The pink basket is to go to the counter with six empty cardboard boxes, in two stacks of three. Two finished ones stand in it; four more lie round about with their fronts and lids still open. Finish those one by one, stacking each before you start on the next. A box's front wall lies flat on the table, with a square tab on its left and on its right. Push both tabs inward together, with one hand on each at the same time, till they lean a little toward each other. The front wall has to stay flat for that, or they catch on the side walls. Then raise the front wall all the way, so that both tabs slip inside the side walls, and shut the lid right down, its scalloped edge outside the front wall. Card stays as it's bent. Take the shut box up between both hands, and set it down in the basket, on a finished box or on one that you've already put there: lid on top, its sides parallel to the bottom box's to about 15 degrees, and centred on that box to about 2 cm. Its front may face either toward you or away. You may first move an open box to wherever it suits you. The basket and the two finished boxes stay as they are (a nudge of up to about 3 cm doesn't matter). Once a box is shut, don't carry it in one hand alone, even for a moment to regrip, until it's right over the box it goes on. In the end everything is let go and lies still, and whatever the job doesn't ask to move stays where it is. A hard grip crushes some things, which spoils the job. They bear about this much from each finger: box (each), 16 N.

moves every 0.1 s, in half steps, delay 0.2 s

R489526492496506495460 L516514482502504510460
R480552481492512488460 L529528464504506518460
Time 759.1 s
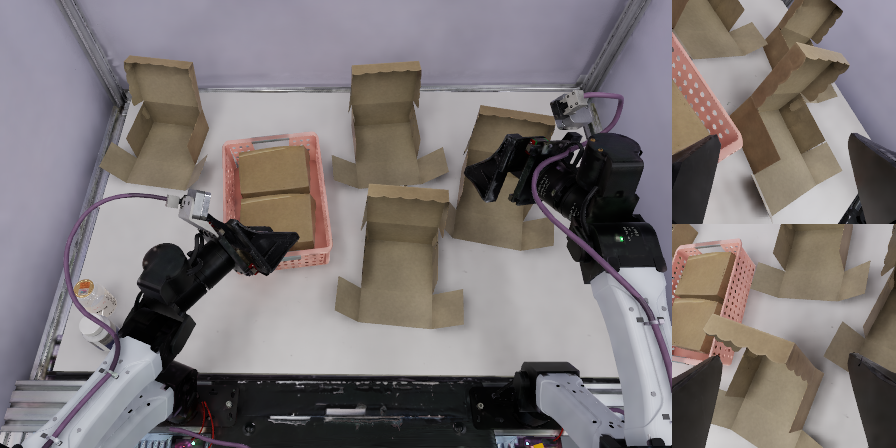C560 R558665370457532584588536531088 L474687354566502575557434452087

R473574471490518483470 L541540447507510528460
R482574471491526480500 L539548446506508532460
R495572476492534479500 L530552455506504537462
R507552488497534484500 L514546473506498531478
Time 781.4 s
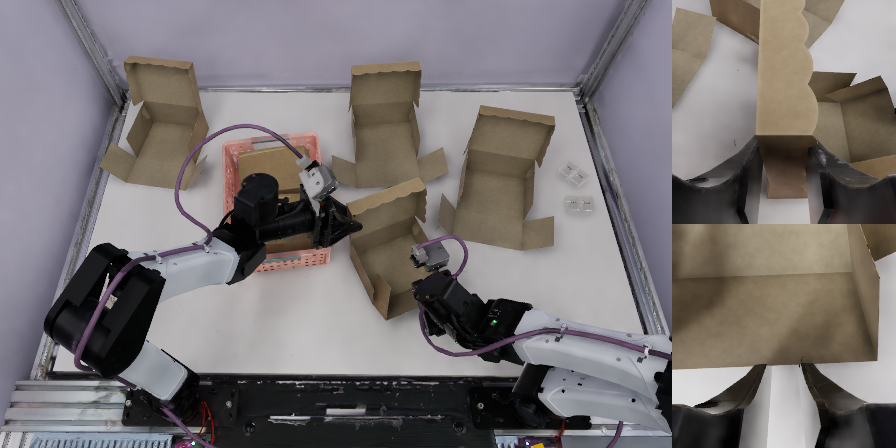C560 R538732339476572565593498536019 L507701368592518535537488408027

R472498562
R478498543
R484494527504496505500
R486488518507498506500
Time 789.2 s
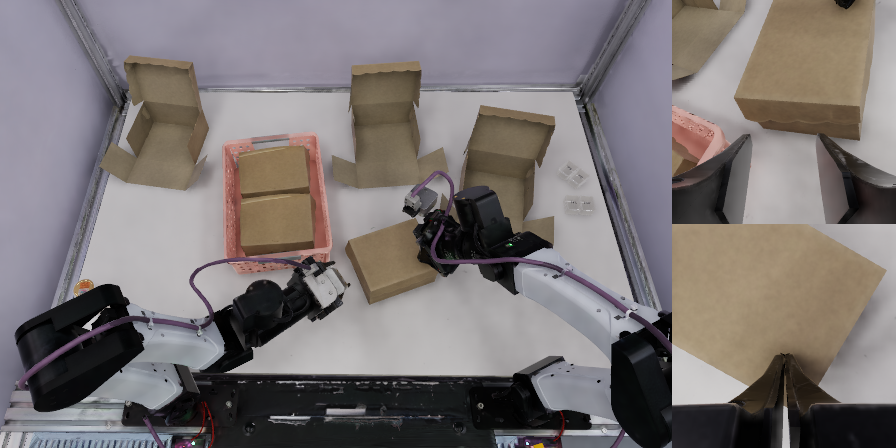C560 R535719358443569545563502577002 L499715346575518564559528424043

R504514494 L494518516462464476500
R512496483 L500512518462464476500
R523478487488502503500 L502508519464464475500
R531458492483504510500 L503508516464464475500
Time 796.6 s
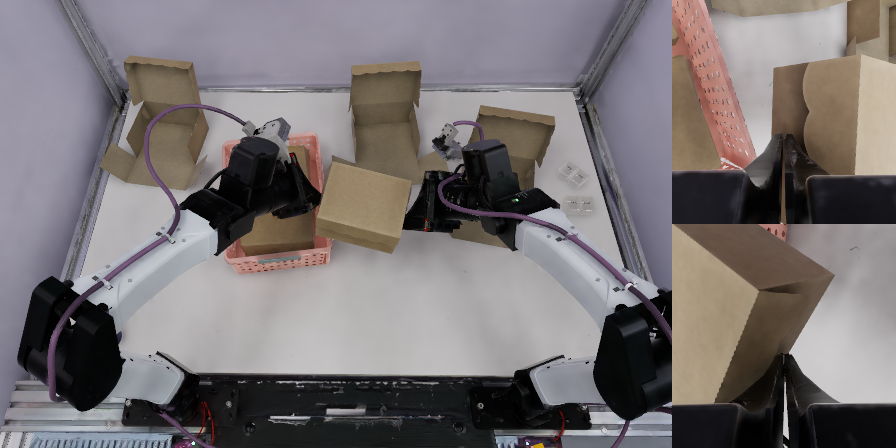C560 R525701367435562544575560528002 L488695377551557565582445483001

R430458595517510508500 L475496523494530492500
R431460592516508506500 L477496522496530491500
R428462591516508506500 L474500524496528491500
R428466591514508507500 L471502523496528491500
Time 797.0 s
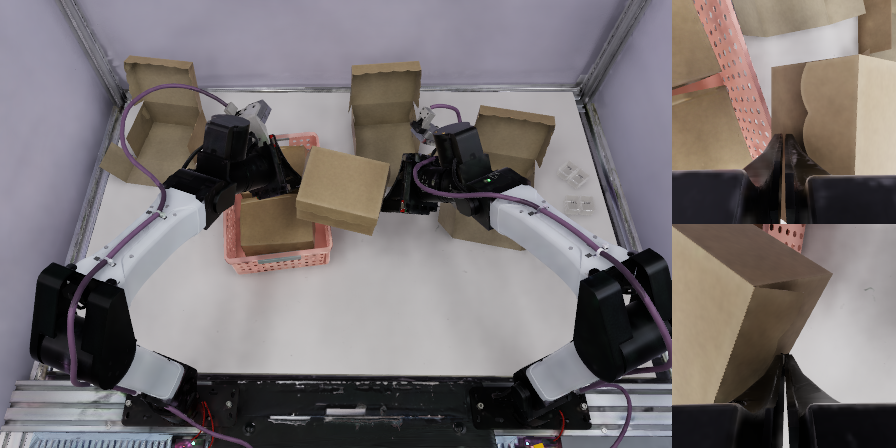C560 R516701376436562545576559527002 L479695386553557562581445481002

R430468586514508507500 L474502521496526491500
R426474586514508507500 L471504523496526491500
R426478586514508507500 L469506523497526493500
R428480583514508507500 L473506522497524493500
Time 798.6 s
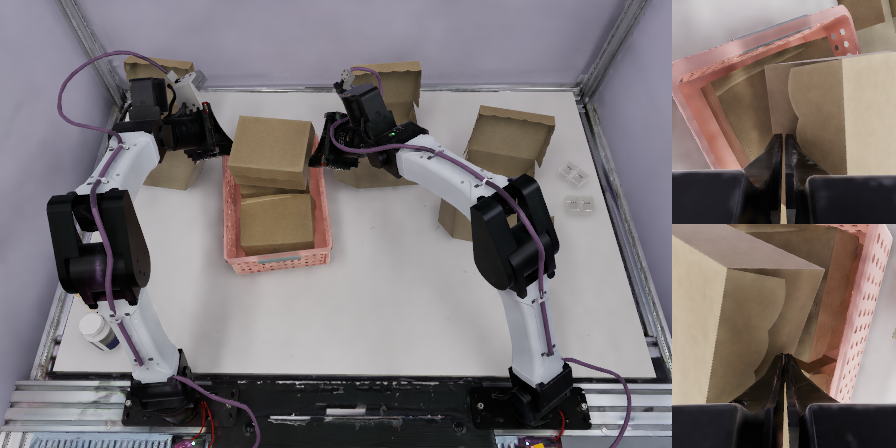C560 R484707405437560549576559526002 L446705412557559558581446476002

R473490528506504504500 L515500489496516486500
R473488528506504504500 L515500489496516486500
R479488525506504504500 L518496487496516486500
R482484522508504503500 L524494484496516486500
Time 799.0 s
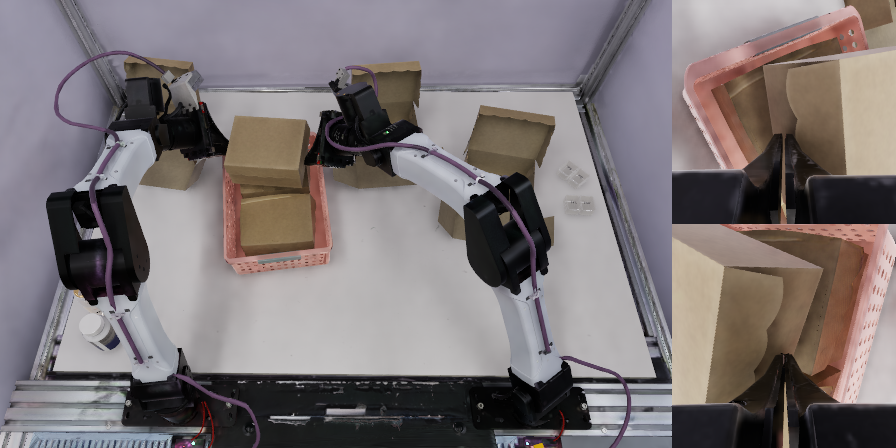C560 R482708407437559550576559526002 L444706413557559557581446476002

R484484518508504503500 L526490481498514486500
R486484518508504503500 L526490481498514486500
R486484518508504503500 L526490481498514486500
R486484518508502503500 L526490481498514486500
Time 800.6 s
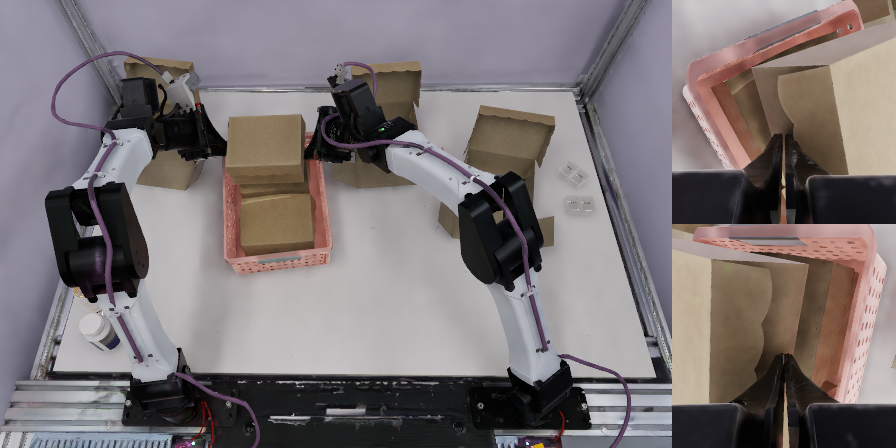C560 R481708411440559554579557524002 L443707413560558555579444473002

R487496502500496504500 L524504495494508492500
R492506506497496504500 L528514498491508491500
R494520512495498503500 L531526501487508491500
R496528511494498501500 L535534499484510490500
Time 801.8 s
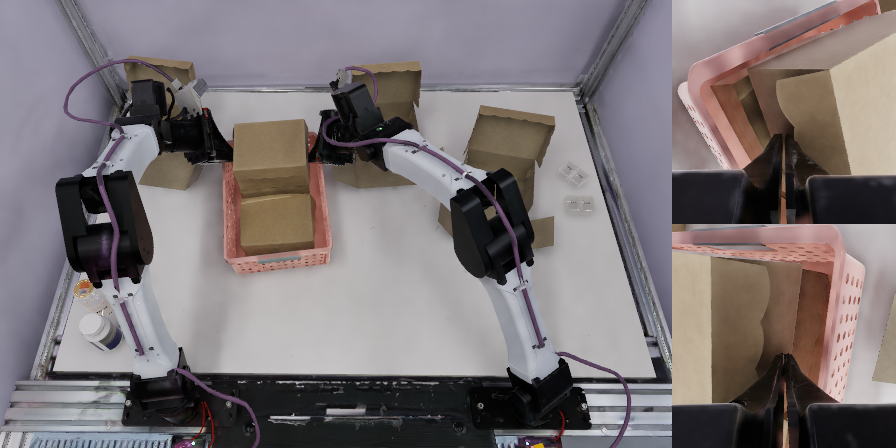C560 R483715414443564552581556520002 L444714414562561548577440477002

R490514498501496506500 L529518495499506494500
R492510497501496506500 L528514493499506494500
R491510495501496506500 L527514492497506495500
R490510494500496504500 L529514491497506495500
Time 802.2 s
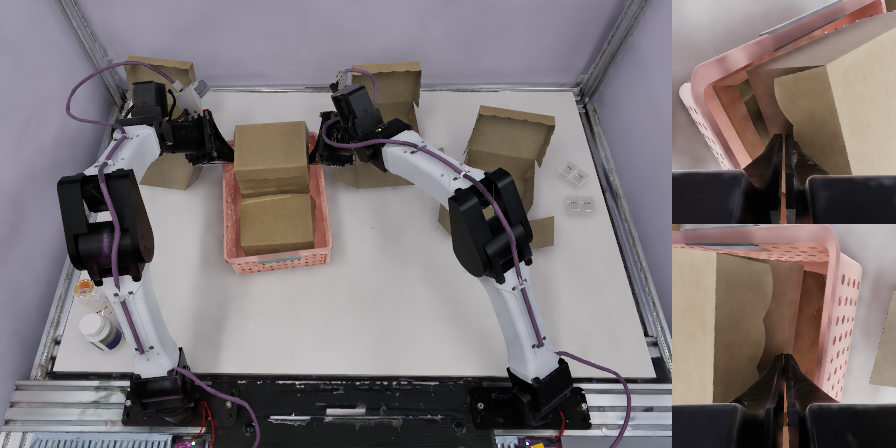C560 R483716414443564552581555520002 L445715415563561548576440476002

R489510492498496505500 L528514489496506495500
R489512492498496505500 L528514489497506495500
R489510492498496505500 L528514489496506495500
R489510492498496505500 L527514487496506495500
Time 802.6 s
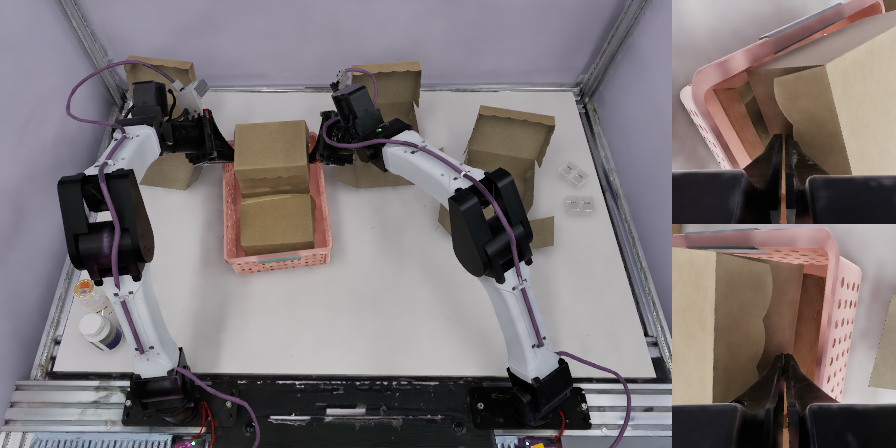C560 R483716414443563553581556520002 L445715415563561549576440476002

R489510492498496505500 L527514487496504495500
R489510492498496505500 L527514487496506495500
R514496491498500505500 L498506496497498495500
R539482493498502505500 L469500506500492496500
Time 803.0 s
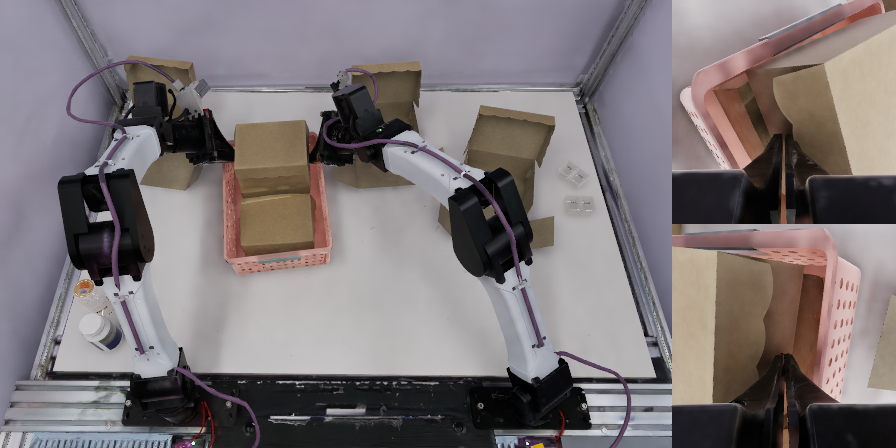C560 R483717415443563553581556520002 L445715415563560549576440476002

R554490497 L454496502498492496500
R567496501 L439494498499492498500
R567480501 L428488497499490503500
R572464503 L416478500501490506500
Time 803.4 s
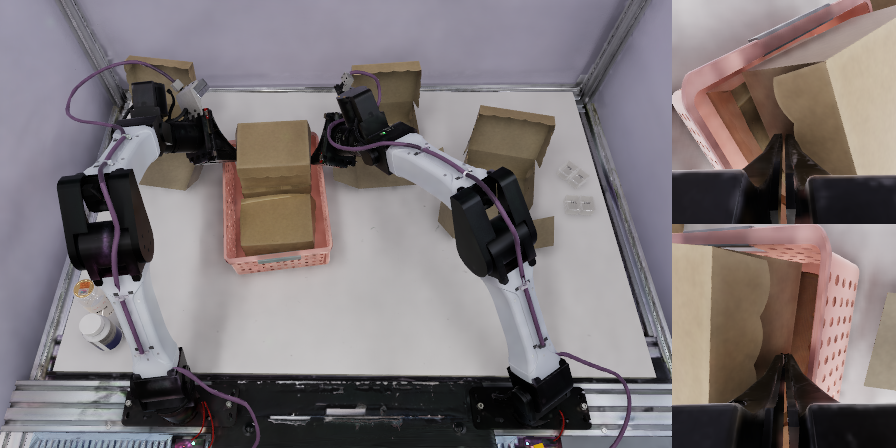C560 R484717414441562552579558520002 L445714414566558548573437474002

R588448498505508491540 L425454491508494512500
R601446490508512483540 L440434480516500515500
R593458487507512481532 L454444478515500517500
R601472483505514478505 L475428465522502518500
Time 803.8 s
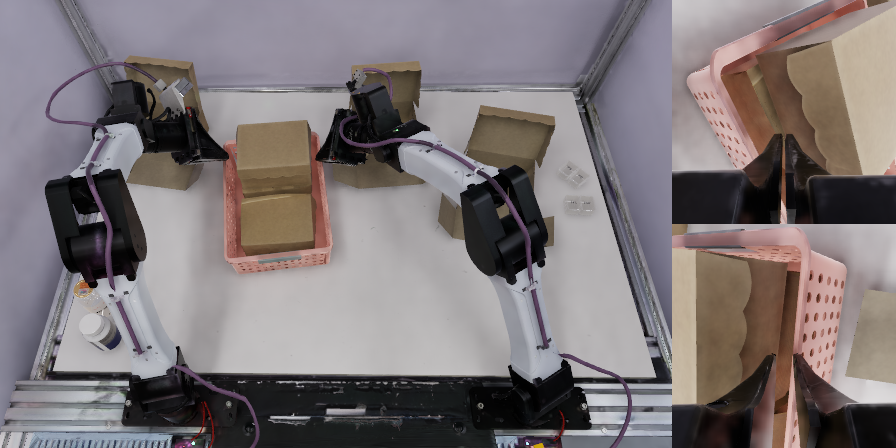C560 R490715414440560552577560519027 L439711413568556547571434476002

R610490484503516474500 L492416460527502520500
R624506477502518471500 L504412447529502519500
R608504484501516475500 L498440459521498517500
R610498484503516474500 L512458461519500517500
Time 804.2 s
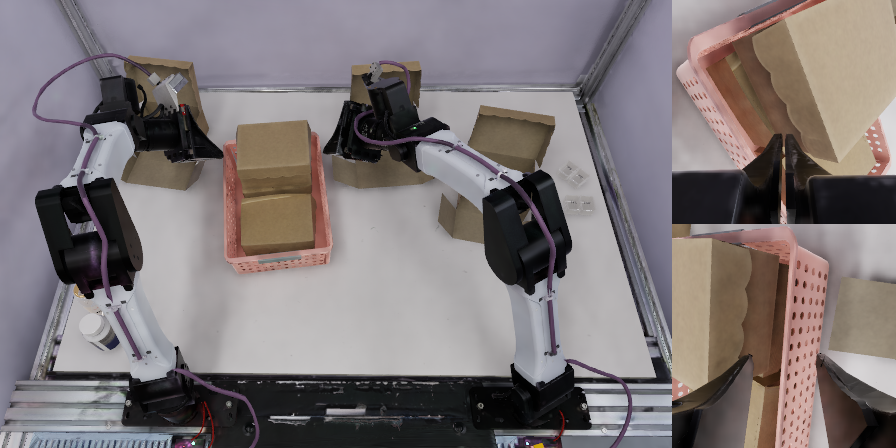C560 R498709412444560557580557519045 L439702408569554548571438468002

R610496484506514475500 L523474460517500516500
R621502476504516471500 L534478451517500518500
R605500483504514476500 L517476470519496517500
R606496485507516477500 L516472477525494519500
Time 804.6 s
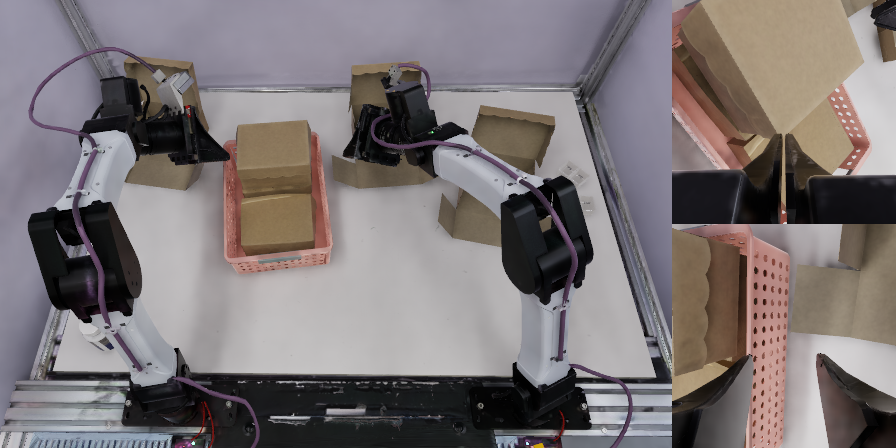C560 R508708410451563560584552515045 L446695399571552548570441460002

R608502480506514475500 L518480483525490519500
R620508472505516473500 L533492471521490521500
R602502483505514478500 L519492484518488520500
R603498484507514477500 L516492492522484518500
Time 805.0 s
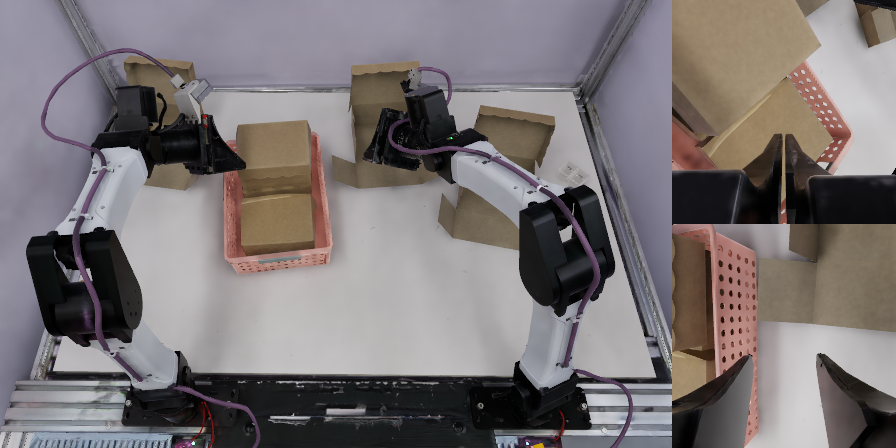C560 R518708408457564564588546512045 L456692391574549546567445451002

R604500482507514477500 L516498497522482518500
R615508472505516473500 L531508485521482517500
R600508477504514476500 L519500498518482516500
R601504479505514478500 L517498503523480516500
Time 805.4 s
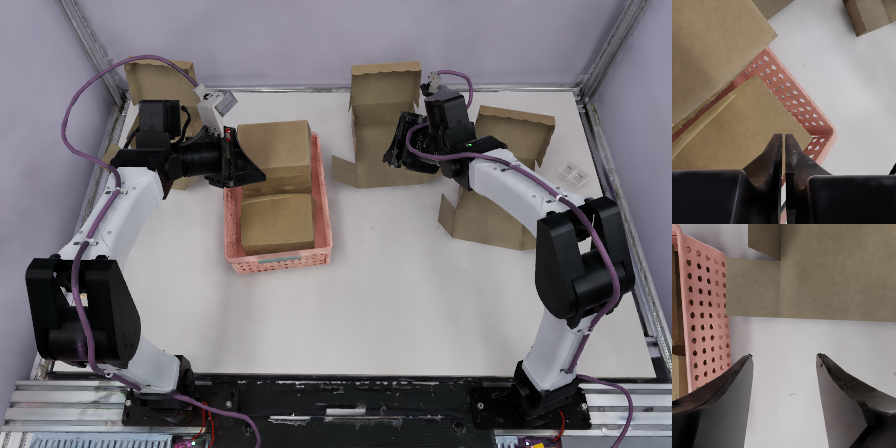C560 R528707406463564568590541510045 L465691384575549545566449444002

R602506478505514478500 L518502509525478515500
R616514469503516474500 L530512499525480515500
R601510474502516477500 L520506506521480512500
R598508473504514476500 L518502514525476510500
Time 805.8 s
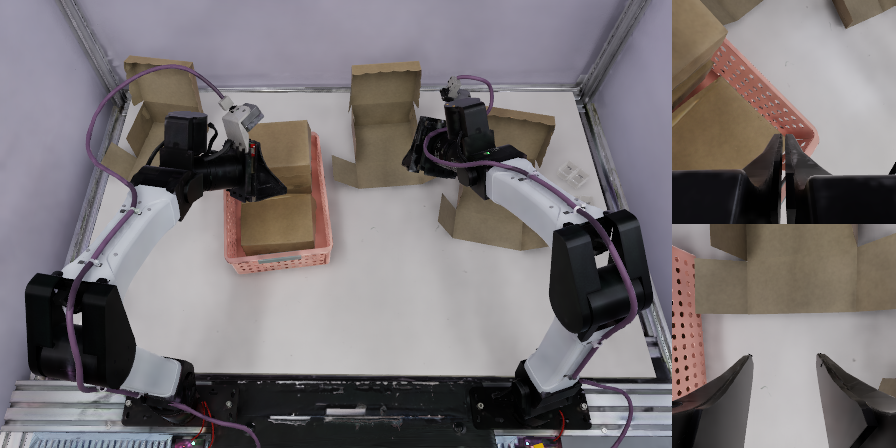C560 R538707404470563571593537507045 L475693378576548543564454439002

R600510473504514476500 L519504517525474510500
R614516466503516474500 L532512507527476510500
R599512471500514478500 L520504515524478509500
R597510472502514477500 L517502523526476508500
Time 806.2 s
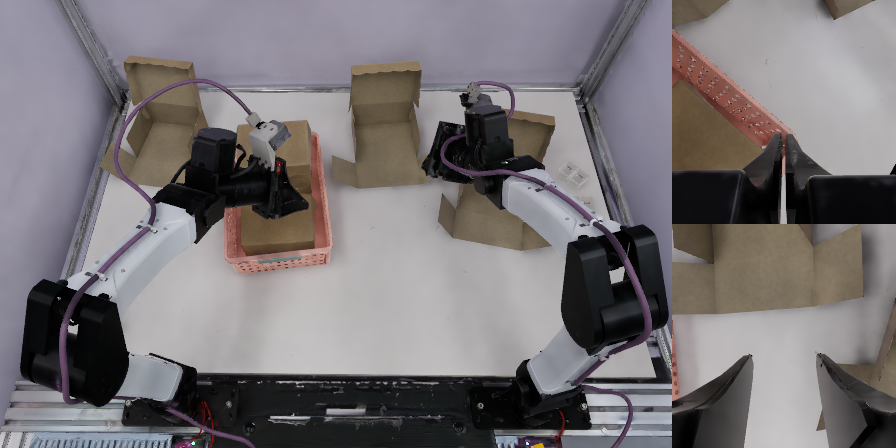C560 R547707401477562575595532503045 L485696372577548542562458434002

R596512470502514477500 L519500526528474507500
R611520463501516475500 L535508517529474506500
R597518467500514478500 L524506518524476504500
R596516470502514477500 L521506526526474503500
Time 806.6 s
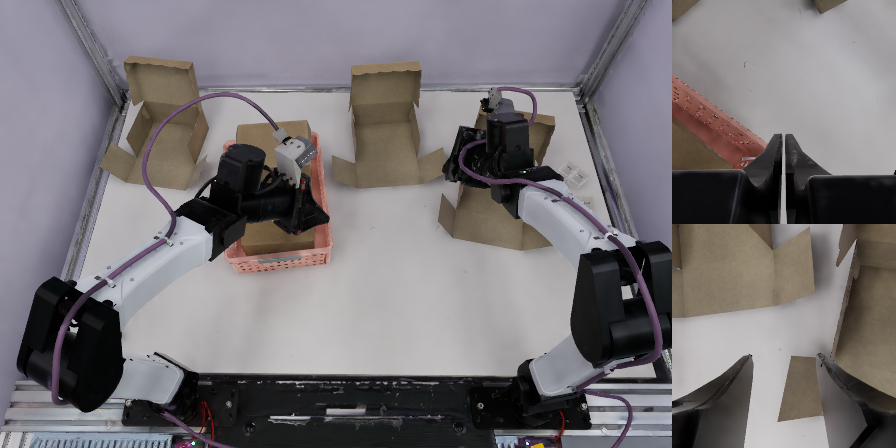C560 R557707399483561578596527500045 L494699366578548541561462430002

R596518468501514475500 L523506531527472501500
R608522462501516473500 L538516524528474502500
R592518465498516477500 L527516525521474503500
R591518468500516476500 L526518532521472503500
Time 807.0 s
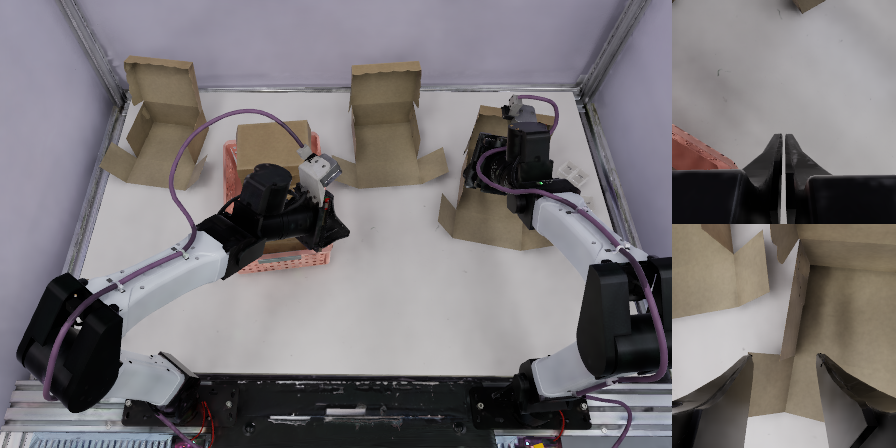C560 R568708397490559580598522496045 L503702361579546541558467426002

R593522467501516475500 L527518534522470500500
R602528463500518476500 L535522528524472500500
R594526464499516479500 L525520526520474500500
R578522474500514478500 L517510536521472499500
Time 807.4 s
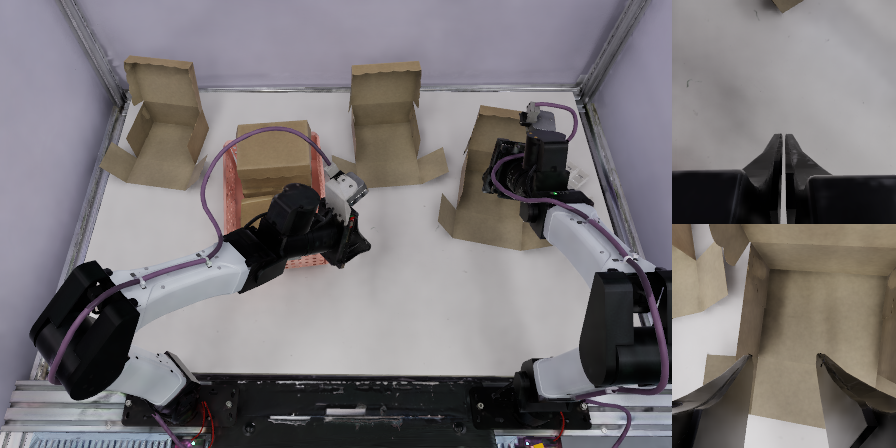C560 R577709395498557582598516491045 L513706356579545541556471423002

R565524478500512478500 L510500544522470496500
R561528480499514479500 L511500541521470497500
R561526480498514481500 L509502538518472496500
R559526479496514482500 L500500542516472497500
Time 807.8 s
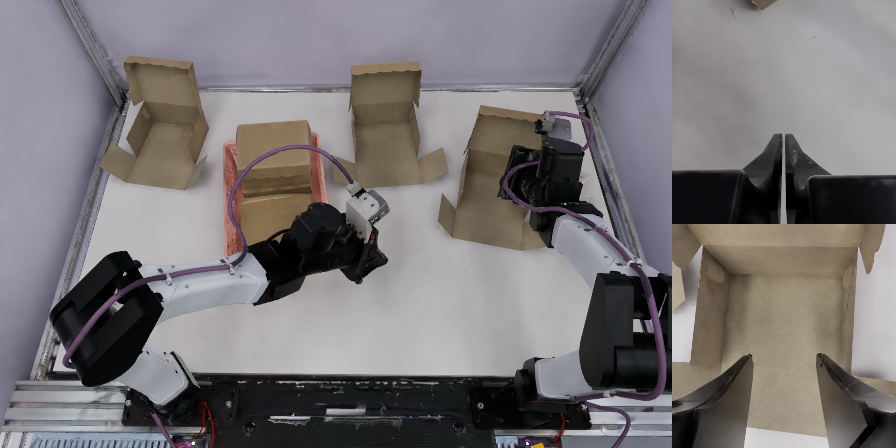C560 R585711394505554584599511487045 L520711352580545540555475420002

R555532476494514483500 L495496546516472497500
R550536474492512484500 L493494545516472497500
R548538475490512485500 L495494545516472497500
R548538475490512487500 L495494545516472497500
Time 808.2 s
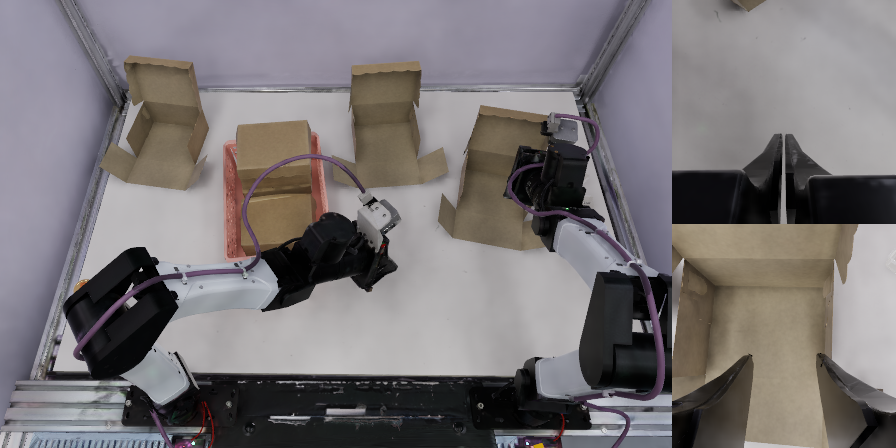C560 R588711395509550586599508485045 L524713350580544541554476419002

R550540474490514487500 L495494545515472495500
R544538472488512488500 L489490547514472496500
R539538470488512488500 L485488552514472496500
R535534472486510489500 L481486553514472496500
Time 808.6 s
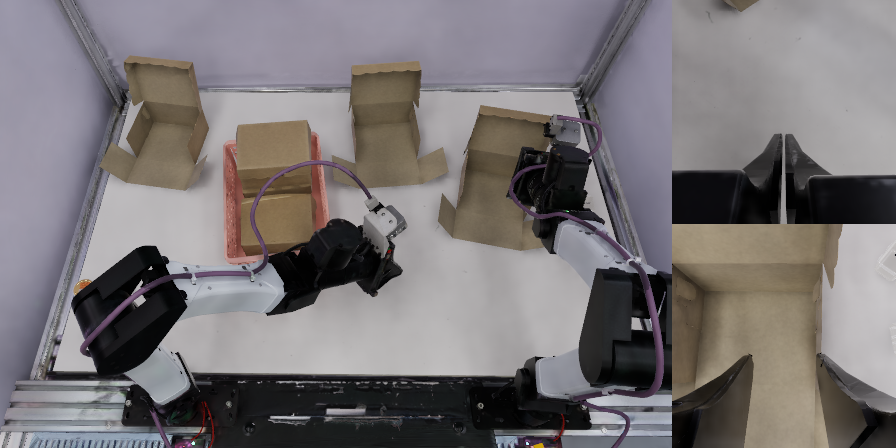C560 R591711395512549587598506483045 L526714349580544541553478418002

R533534471487510491500 L480486551514472496500
R533536471487508491500 L480486551514472496500
R533536471487508491500 L480486551512472497500
R527532474488508493500 L480490547510474498500
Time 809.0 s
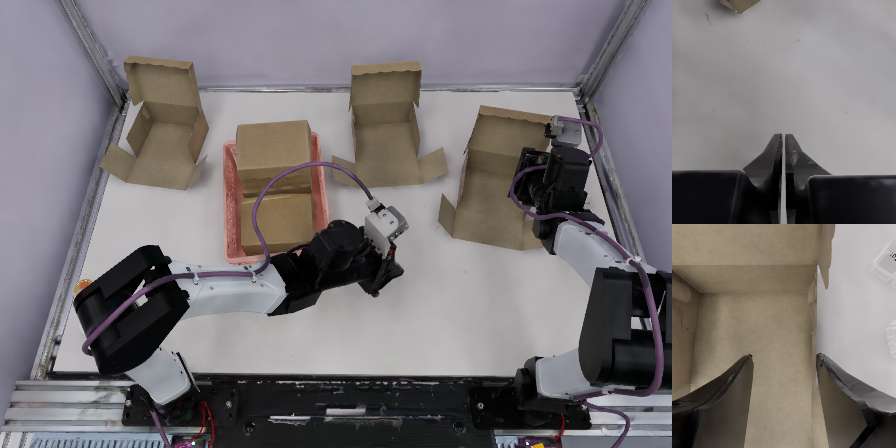C560 R592712395513548587598505482045 L527714349580543541554478419002

R518520483490506494500 L479496541508476498500
R506510490494502496500 L481500531507482501500
R503508492 L484502523504486503500
R499506494 L490500516503490501500
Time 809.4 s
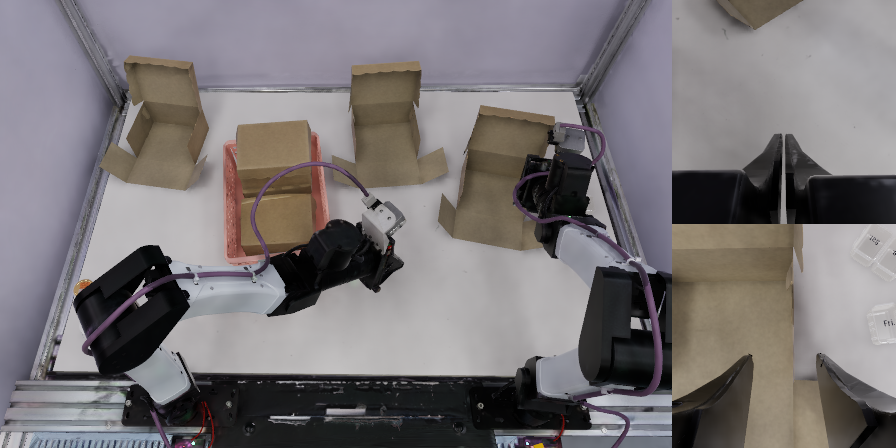C560 R595715393518551584598501479045 L526712352579539548558480421002

R498506496 L494500507
R498504496
hold
hold
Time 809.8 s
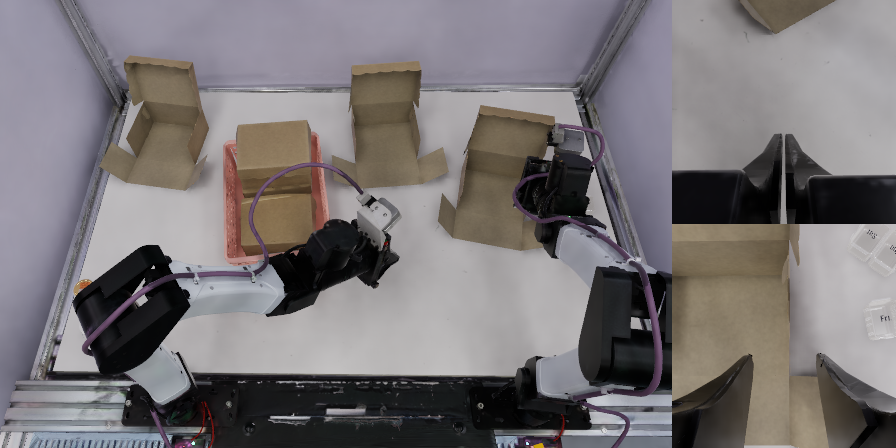C560 R596716392518553583598500479045 L524712355576539553563481424002

hold
R499496503
R499496503
R499496503
R497496504
R497496504
R497496504
R497496504
R497496504
R497496504
R497496504
R501504506
R505510511
R511524519
R515532528
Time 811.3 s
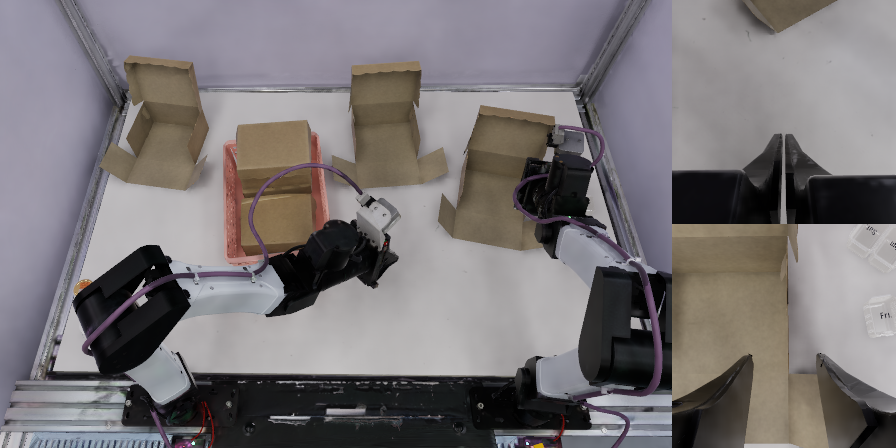C560 R596717392518553583598500479045 L524713355575539553563481425002

R516536534
R513534541508500498500
R512528545510500498500
R511528548512500497500
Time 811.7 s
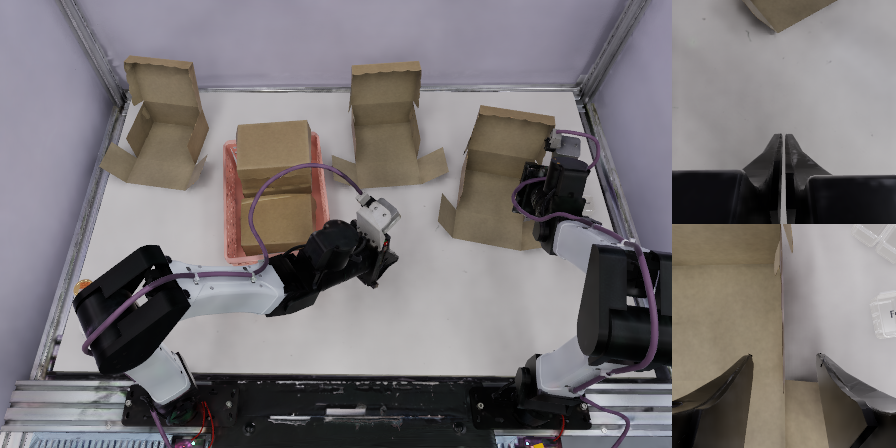C560 R597724394518557580598500478045 L524713355575539553563481425002

R512508539512500497460
R509488533514500496460
R508470527514500498473
R508468525514500496500
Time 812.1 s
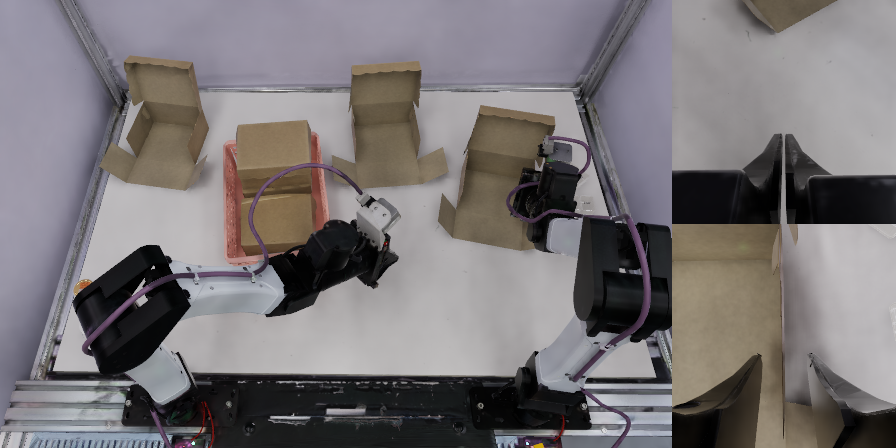C560 R598733396518558579598500478017 L524713355575539553563481425002

R507472523512500497500
R508472523512500497500
R509454520512498497500
R512440512509496496500
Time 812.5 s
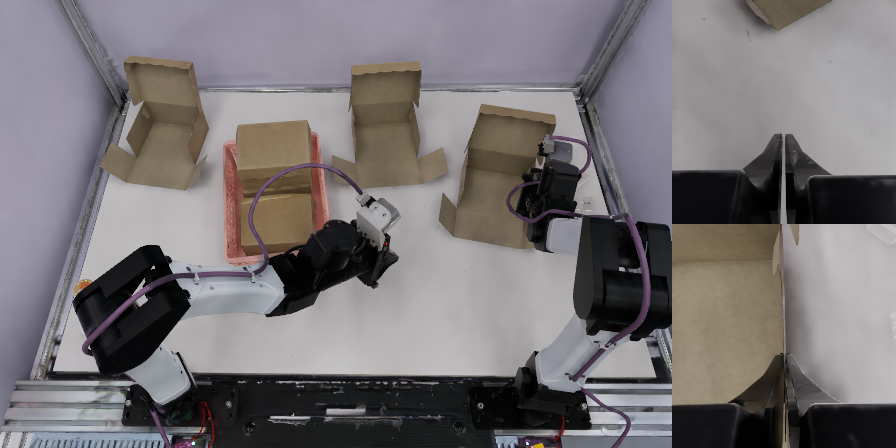C560 R598732397518557580598500478002 L524713355575539553563481425002

R523436483505490496500
R531438454501484493500
R534450437497482493500
R494488426493474494500
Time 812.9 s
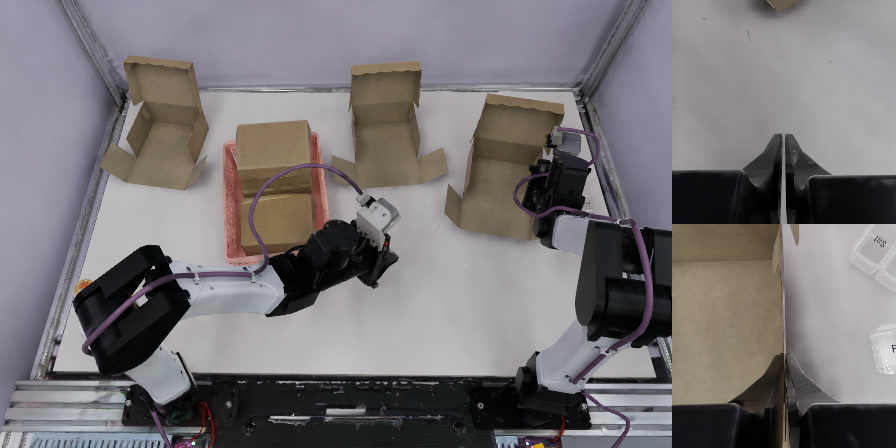C560 R601724399518552584598500479002 L524713355575539553563481425002

R446530415486466498500
R421556413481464502500
R407554434483468506500
R400540457487472506500
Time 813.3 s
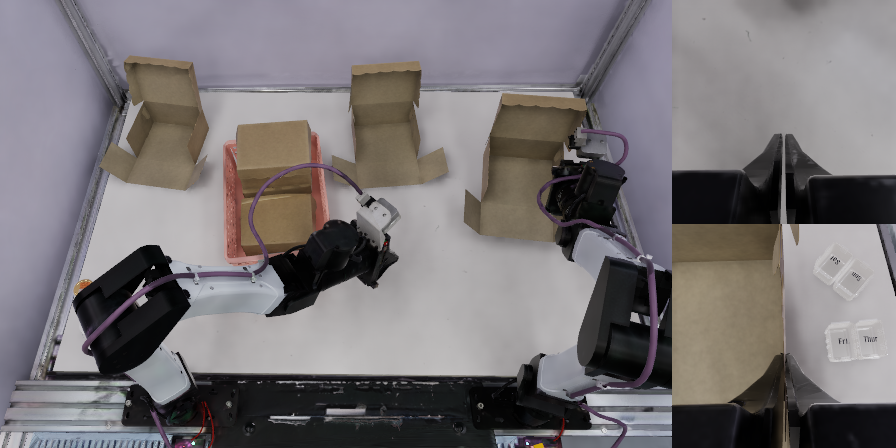C560 R605716391514547587599496486002 L524713355575539553563481425002

R397536469490476507500
R420536471490482507500
R443544474490490507500
R458546478492496506500
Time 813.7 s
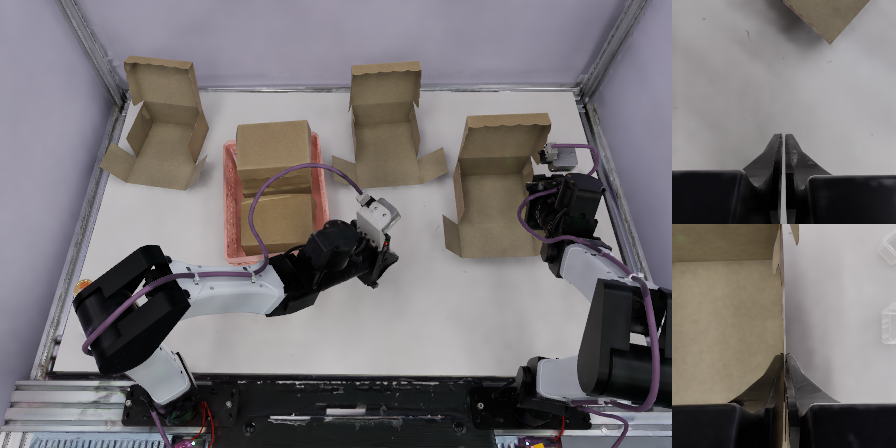C560 R591719387500549587600497502002 L524713355575539553563481425002

R460546481492496506500
R461548483492496506500
R473546484494498505500
R479544483494500505500
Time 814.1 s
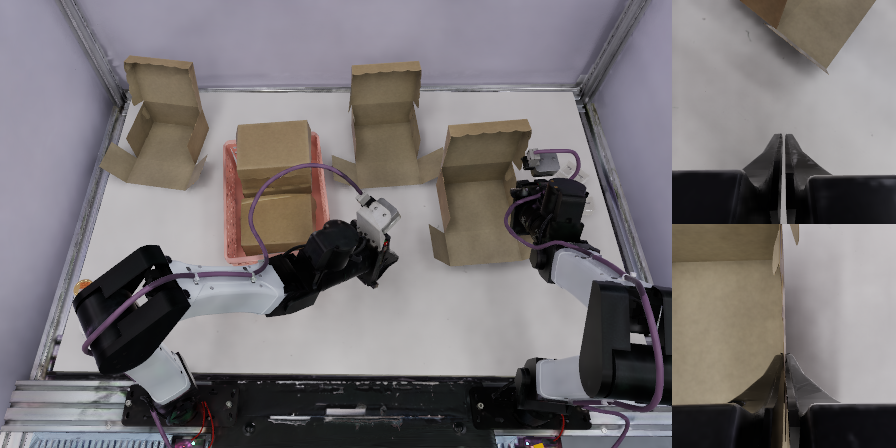C560 R584722386494550586600498508002 L524713355575539553563481425002

R481540483494500505500
R479538483493500503500
R479538483493500503500
R481538483493502503500
